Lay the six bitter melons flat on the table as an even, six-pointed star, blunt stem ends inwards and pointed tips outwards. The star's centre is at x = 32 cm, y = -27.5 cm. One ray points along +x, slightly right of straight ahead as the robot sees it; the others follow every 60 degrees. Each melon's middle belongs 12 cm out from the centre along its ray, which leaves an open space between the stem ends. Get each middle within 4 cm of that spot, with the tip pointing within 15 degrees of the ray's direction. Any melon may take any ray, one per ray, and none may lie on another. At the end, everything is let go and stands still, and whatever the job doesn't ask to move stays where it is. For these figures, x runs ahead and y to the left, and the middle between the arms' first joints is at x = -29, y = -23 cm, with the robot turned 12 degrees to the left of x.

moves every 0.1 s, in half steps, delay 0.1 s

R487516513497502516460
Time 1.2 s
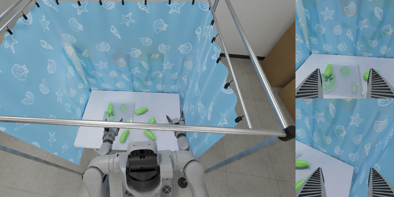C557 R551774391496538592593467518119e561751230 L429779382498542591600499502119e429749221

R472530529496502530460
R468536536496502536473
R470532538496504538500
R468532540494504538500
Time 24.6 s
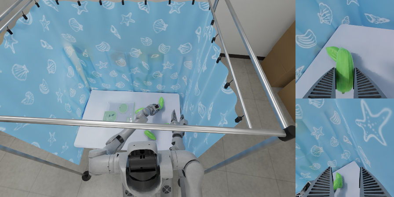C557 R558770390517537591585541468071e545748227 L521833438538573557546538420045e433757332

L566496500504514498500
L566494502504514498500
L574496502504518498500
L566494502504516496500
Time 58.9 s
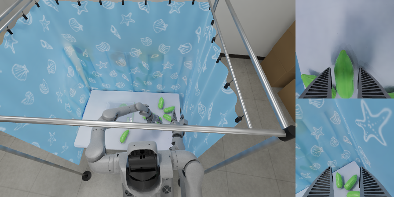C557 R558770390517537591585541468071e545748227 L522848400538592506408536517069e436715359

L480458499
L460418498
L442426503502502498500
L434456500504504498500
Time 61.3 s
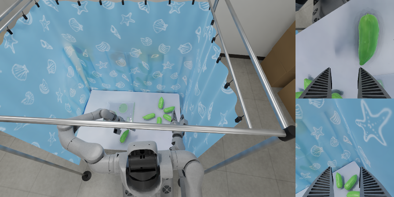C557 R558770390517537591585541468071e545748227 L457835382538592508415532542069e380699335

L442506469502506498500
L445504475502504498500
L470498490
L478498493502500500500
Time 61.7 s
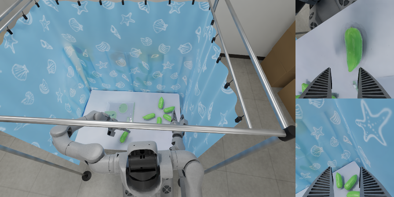C557 R558770390517537591585541468071e545748227 L446836378539592508416531545069e374699327

L476498493502502500500
L476498491502502498500
L480498493
L486498495502502498500
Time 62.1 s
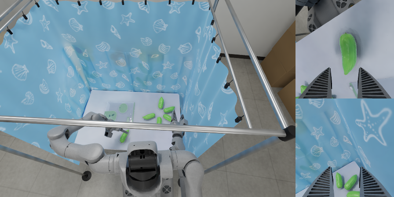C557 R558770390517537591585541468071e545748227 L441836376539592509417530547069e372698323

L490496497
L492496500
L494496502
L494498500502502498500
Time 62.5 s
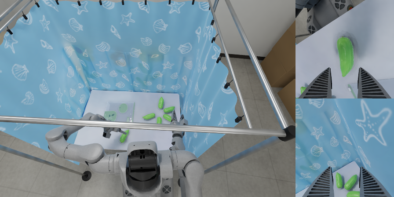C557 R558770390517537591585541468071e545748227 L438836375539592509418530548069e371698321

L492498500
L496498502
L502496504
L504496504
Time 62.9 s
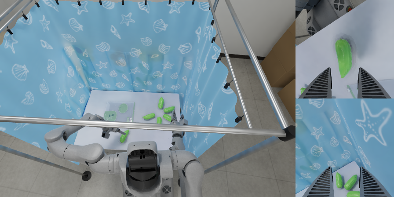C557 R558770390517537591585541468071e545748227 L437836374539592509418530549069e370697319

L504498504
L504498504
L504498504
L504498504
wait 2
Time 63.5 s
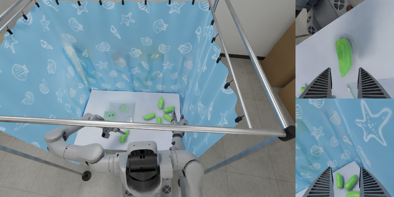C557 R558770390517537591585541468071e545748227 L437836375540591509418530549069e370697319

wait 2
L506518498
L510534497
L510540493
L504526494
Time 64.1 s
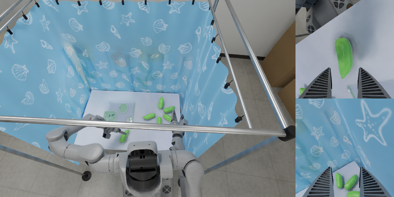C557 R558770390517537591585541468071e545748227 L439840375540591510418531549069e371699321

L504522496
L504522496
L504522496
L502518496
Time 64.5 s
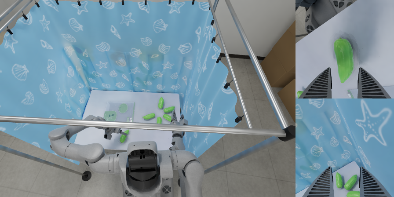C557 R558770390517537591585541468071e545748227 L440844375540591510418531549069e372701323

L502516496
L502516496
L502516496
L500512496
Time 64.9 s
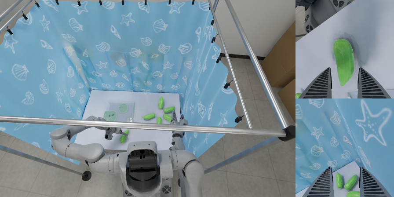C557 R558770390517537591585541468071e545748227 L441846374540591510418531549069e373703324

L500510496500500502495
L498510498500500502495
L500506496500500500491
L500504496500500500491
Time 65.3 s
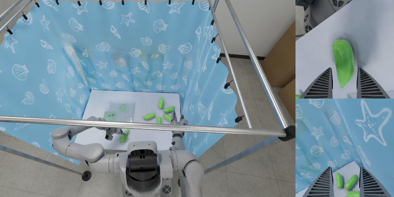C557 R558770390517537591585541468071e545748227 L441848374540591510418530549062e374704325

L500502496500500500491
L500502496500500500491
L498502496500500500491
L498502498500500500491
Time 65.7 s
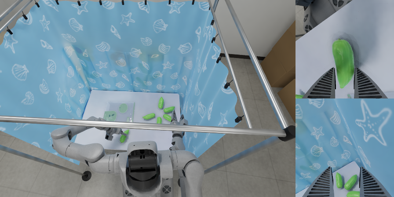C557 R558770390517537591585541468071e545748227 L441848374540591510418530549046e374704325

L500502498500500500491
L500500498500500500491
L500500498500500500495
L500502498500500500495
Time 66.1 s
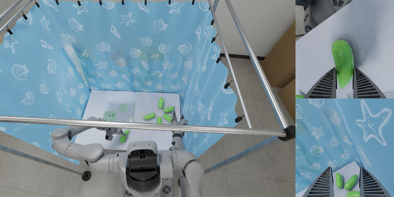C557 R558770390517537591585541468071e545748227 L441848374540591510418530549042e374704325

L500502500500500500495
L500500500500500500505
L506456508498496502500
L511412515498492502500
L526424539496484500500
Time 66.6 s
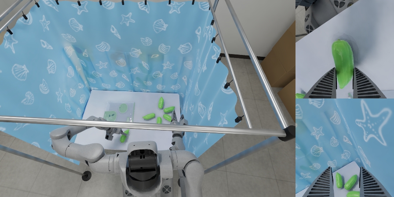C557 R558770390517537591585541468071e545748227 L442843374539592510417530547042e373702325

L535462554494476502500
L535484550496480502500
L541490550496480500500
L545492559496474500500
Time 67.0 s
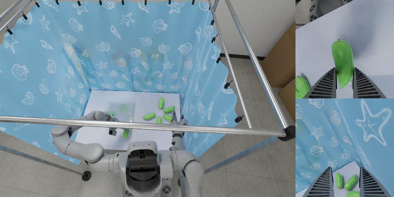C557 R558770390517537591585541468071e545748227 L448836383536592512411531533042e375699329

L541496552496478502500
L543498550496478500500
L549496557498474500500
L541496548498478500500
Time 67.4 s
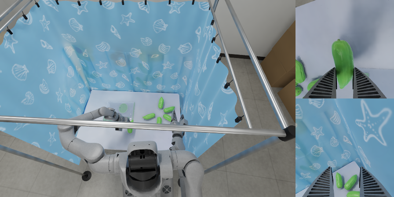C557 R558770390517537591585541468071e545748227 L456835394533593516406531515042e381702336

L543496548498478500500e529524526
L547496555498474500500e533528528
L544504538496476500500
L544502542498476500500
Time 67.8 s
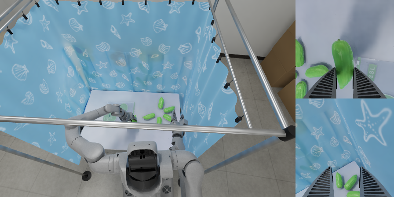C557 R558770390517537591585541468071e545748227 L464834405529593520405530498042e387705342

L547498555500474500500
L543498546500478500500
L545496547500476498500
L549496553502472498500
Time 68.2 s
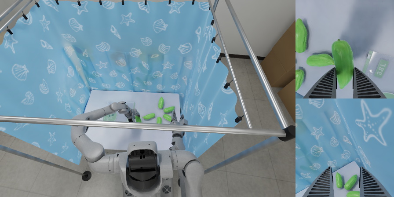C557 R558770390517537591585541468071e545748227 L471834415525594525406530482042e395709347

L544498544502476498500
L546498543502476498500
L547498553502472498500
L546498545502476498500
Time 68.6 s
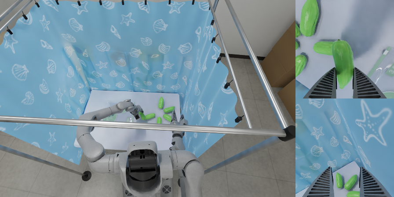C557 R558770390517537591585541468071e545748227 L479834425520593531411531465042e403713352

L546498543502476498500e551528515
L549496549504472498500e561532513
L544502540504478498500
L546502543506478496500
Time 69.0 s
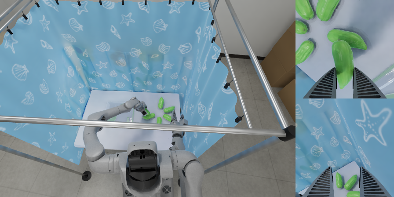C557 R558770390517537591585541468071e545748227 L487833435515592537419533450042e415718355

L547498555508472496500
L546496545508476498500
L544512538508480498500
L540528540506480496500
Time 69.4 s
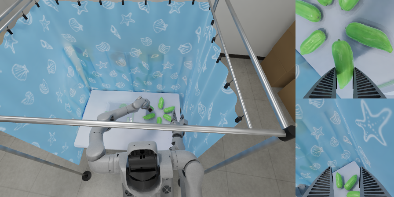C557 R558770390517537591585541468071e545748227 L495834445509589544429537439042e429721357

L538528534506482496500
L525530515504490498500
L516530501
L506528498
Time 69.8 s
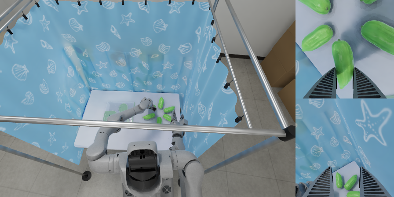C557 R558770390517537591585541468071e545748227 L499840451505587548436540434042e442724356

L506524498
L506520496
L508516496
L508514496
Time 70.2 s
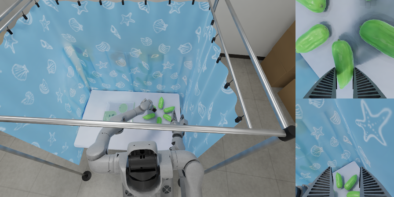C557 R558770390517537591585541468071e545748227 L499844451505587548437540434042e446726355

L506512496
L506512496
L506512498
L508510496498502498527
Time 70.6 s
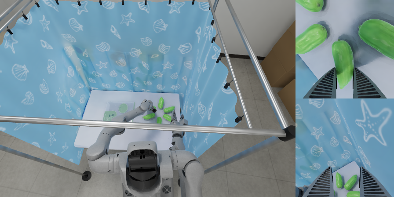C557 R558770390517537591585541468071e545748227 L499846451504587549436540434042e448726354

L508506494498500498527
L506504494498500498516
L506502496
L504502498
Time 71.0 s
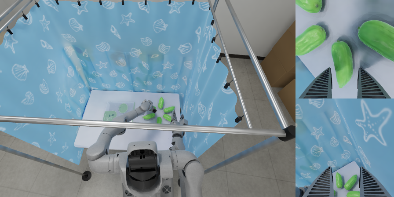C557 R558770390517537591585541468071e545748227 L499847451505587548436540434067e450727354

L506502498
L508500496
L506500498
hold
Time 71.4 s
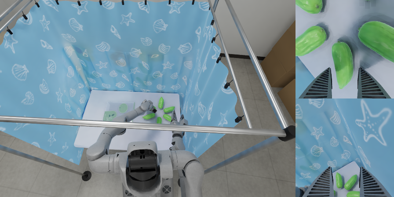C557 R558770390517537591585541468071e545748227 L500847451505588548436540434068e450726354

hold
hold
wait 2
L493464488
L493462486
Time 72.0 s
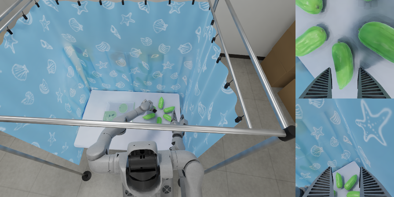C557 R558770390517537591585541468071e545748227 L501847449506588547436540434068e448726354

L475438489
L473416482
L473400484
L477396489
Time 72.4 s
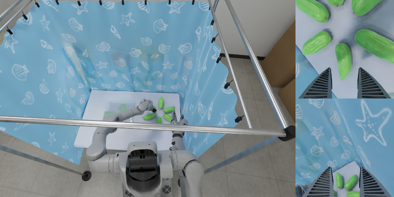C557 R558770390517537591585541468071e545748227 L499834444506588546436539434068e434724356

L480396491
L486434501
L489474509
L492494508
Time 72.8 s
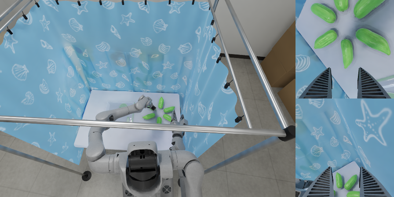C557 R558770390517537591585541468071e545748227 L497819441506588547436540434068e425718358

L492496506
L494496506
L494496506
L496498504
hold
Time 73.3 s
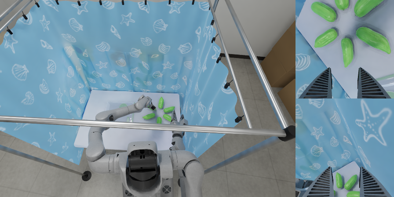C557 R558770390517537591585541468071e545748227 L497819442506588547436540434068e425718358

hold
hold
hold
hold
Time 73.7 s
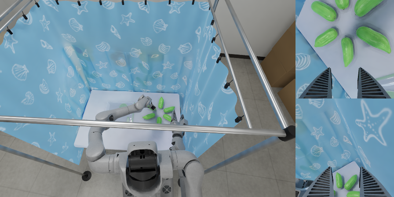C557 R558770390517537591585541468071e545748227 L497818442506588548437540434068e425718358

hold
hold
hold
hold
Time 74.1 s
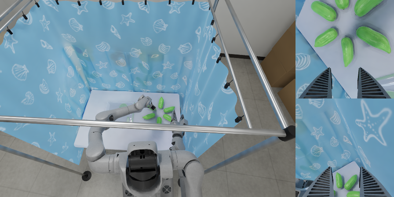C557 R558770390517537591585541468071e545748227 L497818442506588548436540434068e425718358

hold
hold
hold
hold
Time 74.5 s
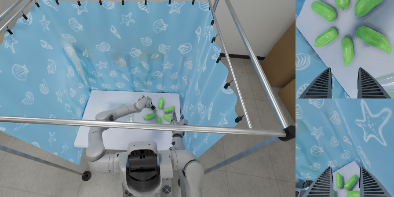C557 R558770390517537591585541468071e545748227 L497818442506588548436540434068e425718358

done
